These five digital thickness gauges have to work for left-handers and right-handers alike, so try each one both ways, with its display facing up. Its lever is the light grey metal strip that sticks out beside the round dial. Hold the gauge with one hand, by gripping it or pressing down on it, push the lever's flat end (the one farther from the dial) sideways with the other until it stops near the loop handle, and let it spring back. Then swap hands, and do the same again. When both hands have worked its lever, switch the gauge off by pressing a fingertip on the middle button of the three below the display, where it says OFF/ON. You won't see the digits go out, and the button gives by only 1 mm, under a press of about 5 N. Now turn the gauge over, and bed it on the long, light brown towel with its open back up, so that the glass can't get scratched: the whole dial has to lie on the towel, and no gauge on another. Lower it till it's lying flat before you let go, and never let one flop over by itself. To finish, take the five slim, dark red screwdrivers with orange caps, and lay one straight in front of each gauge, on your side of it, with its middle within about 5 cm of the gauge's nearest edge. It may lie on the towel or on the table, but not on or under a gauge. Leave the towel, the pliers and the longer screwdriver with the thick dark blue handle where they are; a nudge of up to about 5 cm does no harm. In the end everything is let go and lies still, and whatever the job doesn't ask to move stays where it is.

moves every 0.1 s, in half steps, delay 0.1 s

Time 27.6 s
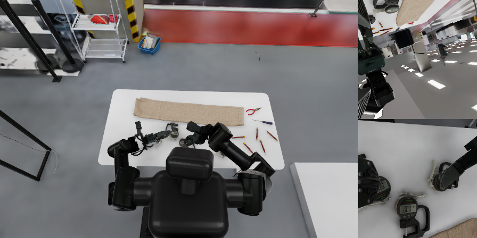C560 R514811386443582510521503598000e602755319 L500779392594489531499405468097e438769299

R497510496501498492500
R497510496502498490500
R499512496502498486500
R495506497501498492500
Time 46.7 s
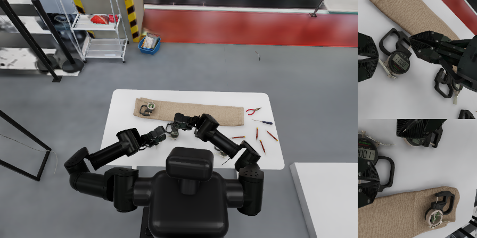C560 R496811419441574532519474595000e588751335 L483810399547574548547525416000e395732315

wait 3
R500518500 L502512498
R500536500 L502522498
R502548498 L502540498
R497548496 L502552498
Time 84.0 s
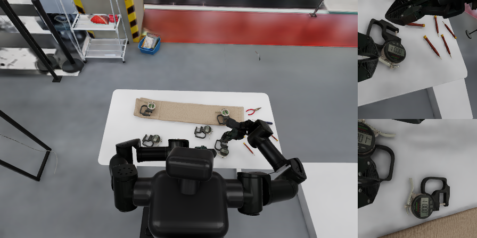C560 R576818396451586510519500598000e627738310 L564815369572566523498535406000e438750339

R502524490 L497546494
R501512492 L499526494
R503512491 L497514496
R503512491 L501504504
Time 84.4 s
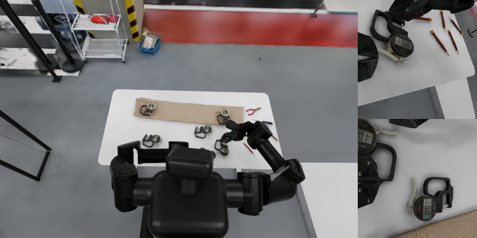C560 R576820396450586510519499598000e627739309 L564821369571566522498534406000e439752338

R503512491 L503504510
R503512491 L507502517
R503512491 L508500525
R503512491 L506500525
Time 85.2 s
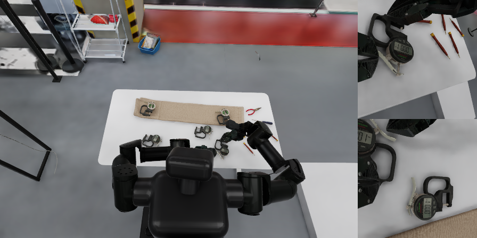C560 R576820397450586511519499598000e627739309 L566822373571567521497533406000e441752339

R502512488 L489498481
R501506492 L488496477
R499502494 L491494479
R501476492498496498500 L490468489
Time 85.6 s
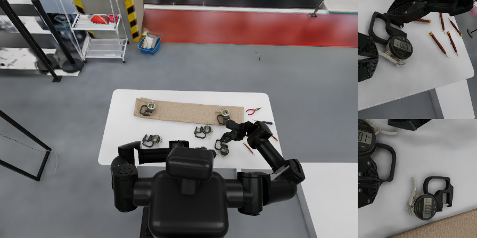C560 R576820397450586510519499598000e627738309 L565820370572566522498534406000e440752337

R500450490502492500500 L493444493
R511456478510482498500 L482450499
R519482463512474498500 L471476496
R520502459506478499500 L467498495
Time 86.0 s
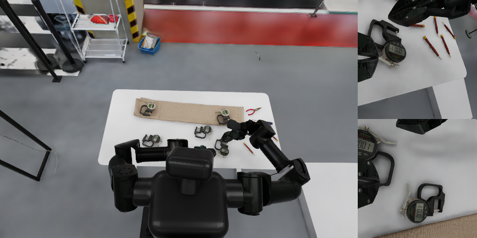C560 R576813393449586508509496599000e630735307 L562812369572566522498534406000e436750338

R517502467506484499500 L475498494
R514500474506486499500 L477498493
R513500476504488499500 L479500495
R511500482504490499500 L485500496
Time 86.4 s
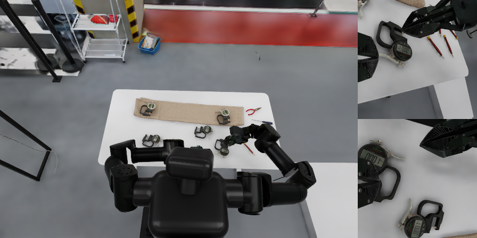C560 R578813386448585506496491600000e633731303 L557811368571566523498534406000e431749337

R512500484504492497500 L487500494
R510502484504494497500 L487500494
R506500487504494499500 L489500496
R506500487504492499500 L491502495
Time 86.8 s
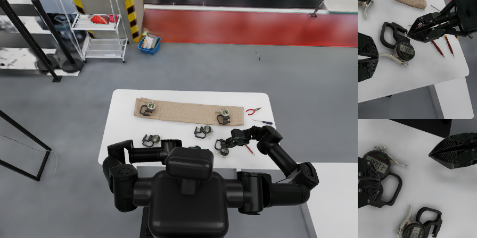C560 R579813383448586505490488599000e635729302 L555811368571566523498535406000e429749336

R508498489504490499500 L489502496e490504489
R509500495502494500500 L491502495e492506489
R508502499 L495502497
hold
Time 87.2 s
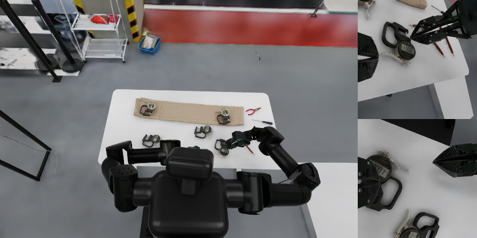C560 R580813382448585504485486598000e635728301 L554810367572566522498534406000e428749335

L498504498
L498504498
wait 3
R502508502
R502514502
R500516502
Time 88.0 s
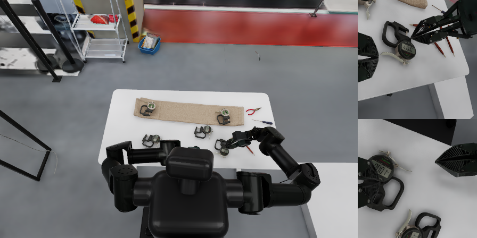C560 R581814382448586504485486598000e635729301 L554811367571566522498534406000e427749335

R498512502
R498508502
R496508501
R496510499
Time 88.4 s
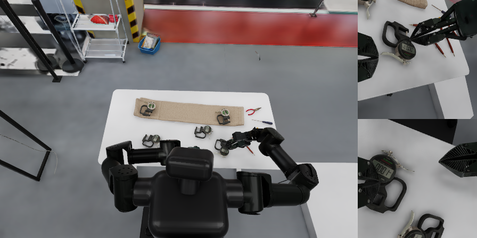C560 R582816382448586504485486598000e635730301 L554811367571566522497534406000e427749335

R497512496
R497510496
R497508496
R499508496
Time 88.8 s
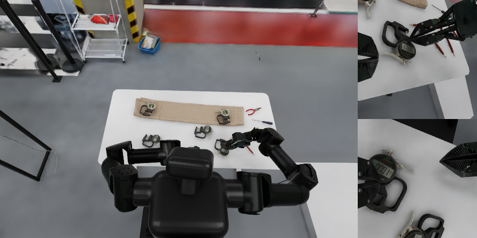C560 R581817382448585504485486598000e634730301 L553811367571566522498534406000e427749335

R499508496
R497508496
R497508496
R499508496
R499508496
R497508494
R497508496
R499508496
R499508494
R499508494
R498496498 L499496504494494499500
R496482503 L497494507490490498500
R493484493491500497540 L500484512485486496500
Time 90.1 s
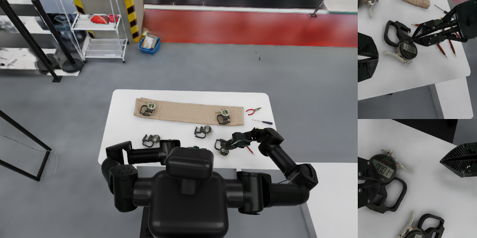C560 R581817382448585504485486598000e634730301 L553811367571567522500531405000e428749335

R492490485486500498540 L498478514483486494500
R484496476484498498540 L501474518485484494500
R482498472484500498540 L497478519483484494500
R483500480490500500532 L500476516483486494500
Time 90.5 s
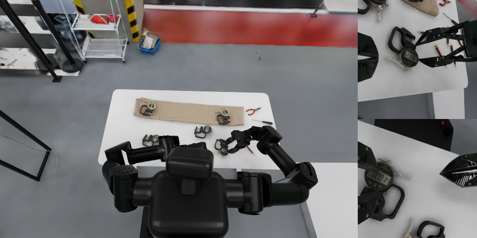C560 R580815378450587495485497599042e634730302 L551808370570568521511519402000e428751333

R488506488496498501521 L497478521483484494500
R493520493500498500509 L499476518483484494500
R495532497 L497478519483484496500
R495530497 L499478520483484496500
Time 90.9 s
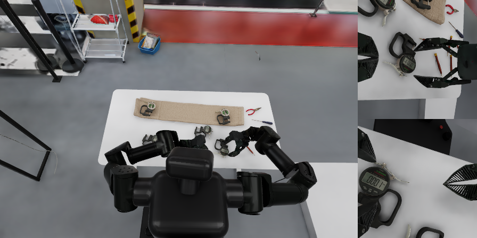C560 R579817376451587492484500599068e634731303 L550805373569569520522506403000e430753332

R495522497 L497478521483484494500
R496514499498500502492 L497478521483484494500
R496510499498500502492 L497478521483484494500
R496504499500500500460 L499478520483484494500
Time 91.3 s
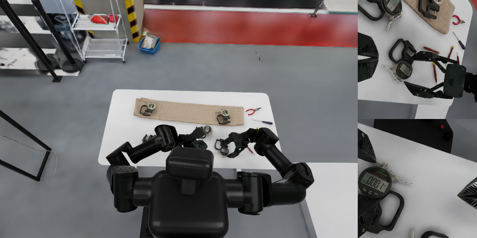C560 R579821375451587492484500599065e632733303 L549801377569570519533493406000e433755331

R496500501500500500460 L495480521483484496500
R496496499500500500460 L497478519483484496500
R498490498500500500460 L497476519483484494500
R496462501504498501460 L497478519483484494500
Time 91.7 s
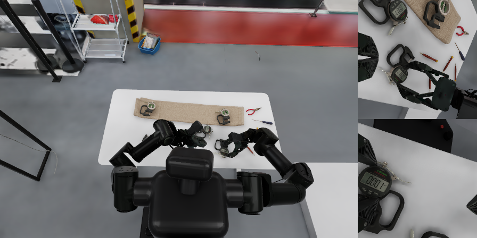C560 R579821375451587492485501599056e633733303 L548798380568571517542481412000e438757331

R497436507508496501490 L495480521483482494500
R493442517522488499490 L497478521483484494500e514496510
R486462524532480497490 L497478519483484494500e507490517
R481474521532478497490 L494478525485484496500
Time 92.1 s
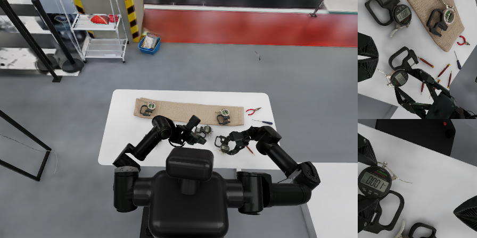C560 R578812378452587498479490597056e636728301 L546794383569571516551468420000e443758331

R480474525534478497490 L495480521483484496500
R480474527534478497490 L497478521481484495500
R480474525534480497490 L497478519481484495500e500488516
R480474525534480497490 L497480519483484494500e485482520
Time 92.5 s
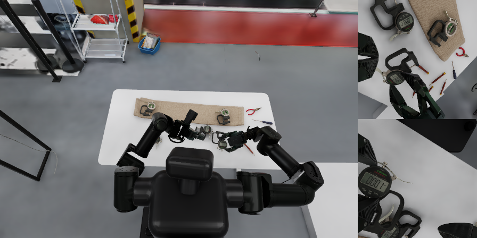C560 R574807383453587513463468587056e637725300 L545790387568571515559457431000e447758332

R480474525532478497490 L491484522484484498500
R480472527534478497490 L495484519483484496500
R478470530534480499490 L497478521483484494500e485482519
R478472526534478499490 L495480519483484496500e473476522
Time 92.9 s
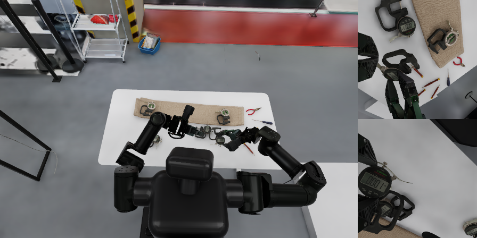C560 R570803389452584526450449570056e638723299 L544787390569571513565448445000e446756335

R480474525534478497490 L491484520484486498500
R480472525534480497490 L494484517483486496500
R478470528534480497490 L493482519483484496500
R478472526534478497490e498508498 L495480519483484496500e484482515
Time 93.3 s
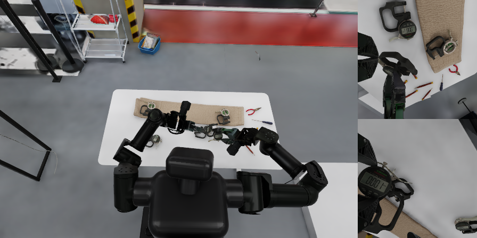C560 R566798394449577539439436547056e639722298 L542784394569571512569440459000e443752338

R478472528534478499490 L497480519483484496500e482480517
R476472528532480499490 L491484520484486498540
R478474528532480499490 L494484515483486496540
R476470530534480499490 L495482519484484498540
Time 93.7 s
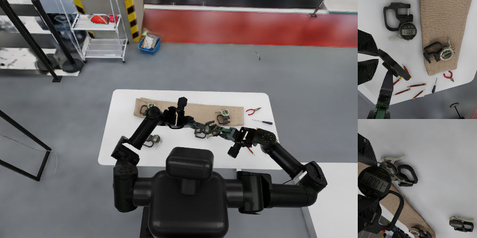C560 R562793399444567548432429520056e638723298 L541780397570571510571434475016e441750340

R478468532534480499490 L495480519483484496540
R476468530534478499490 L497478519483486494540e489486510
R477468532536480499490 L494480517483484496540e487484510
R476468530534480499490 L493482517484484498534
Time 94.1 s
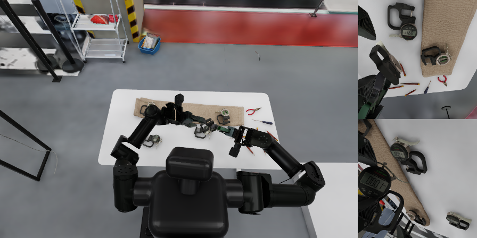C560 R558788404437556554430429491056e637725299 L540777401570570509571430492068e440749341

R476470528534480499490 L496482513483486496522
R478470530534480499490 L494480517483486496511
R476470530534480499490 L495480519481486497500
R476468530534480499490 L497478519483484496500e490484512
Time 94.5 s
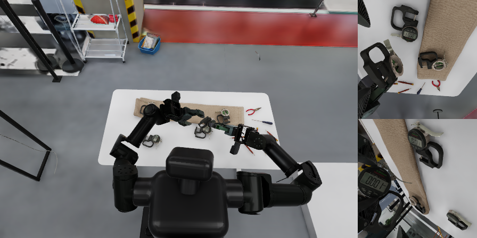C560 R554783409429544556432437463056e636728301 L538774404571570508570429509097e439748342

R476468530534480499490 L497478519483484496500e483482511
R476470530534480499490 L494482515483486496500
R476470528532482499490 L496484513485488496500
R483478519520488501490 L497488509490492498500
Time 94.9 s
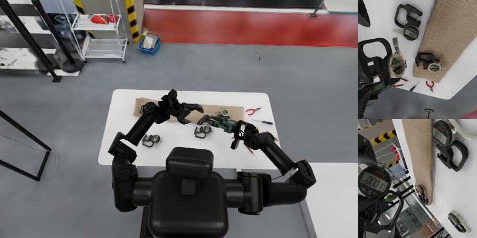C560 R550778415422532554438450440056e633732304 L537770408572569507566429525097e438745344

R486480516516490502490 L499488506492494499500e487484508
R486480516518490499490 L499488508492492499500e483482511
R486480516516490500490 L497490509494492499500
R486482514514490502490 L501492504494494499500
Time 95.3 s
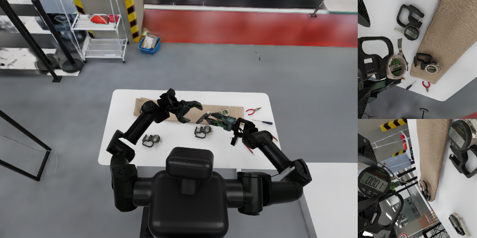C560 R547775417418527551443459429056e630735307 L536768410572569507563431534097e436744345

R490484512512494502490 L500494502494496499500
R489486510514494502490 L501490504493496497500
R489484510518490499490 L501490506491494497500e493490505
R490484512516488500490 L499492506492492499500e493490505
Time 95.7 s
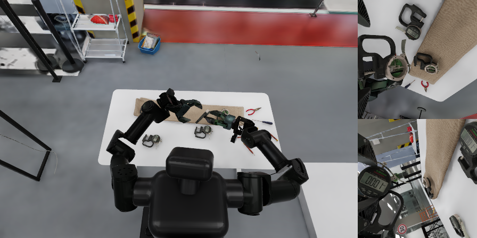C560 R546774419415522548447466422056e629736309 L536767410573568506561432540097e436744345

R491486509510494502490 L498494502
R495490507 L502496498
R494494501
R496494501
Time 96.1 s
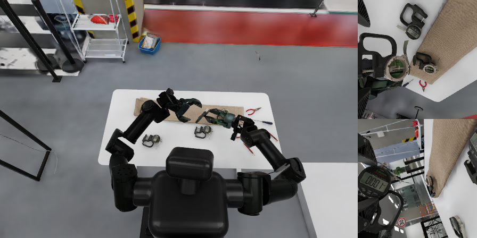C560 R545772420414519547450471419056e627738310 L536766411573569507560432543097e435743345

R496494501
R496494501
R496494501
R496496499
R498496500
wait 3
L506508501498500498500
L510514500
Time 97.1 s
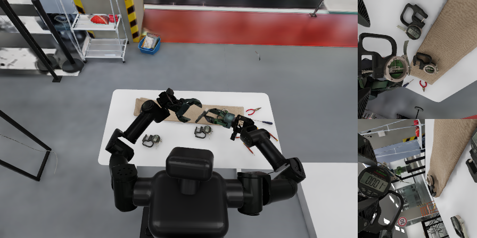C560 R545772420413519547450471418056e627738311 L536766411572569506560433543097e436743345

L522524501
L531530501
L528526498
L522518499
